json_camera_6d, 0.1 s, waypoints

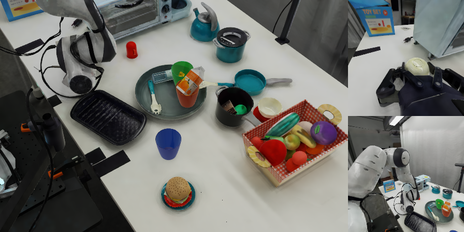R -346 -246 1445, -17 -44 88, 98 -15 12, 76. Camera 982, 0 -63 -78
{"arm": {"position": [-0.346, -0.246, 1.445], "rotation": [-0.077, -0.885, -0.459, 0.982, -0.148, 0.120], "gripper": 0.076}}

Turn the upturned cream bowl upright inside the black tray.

{"arm": {"position": [-0.346, -0.263, 1.422], "rotation": [-0.076, -0.885, -0.459, 0.982, -0.147, 0.120], "gripper": 0.060}}
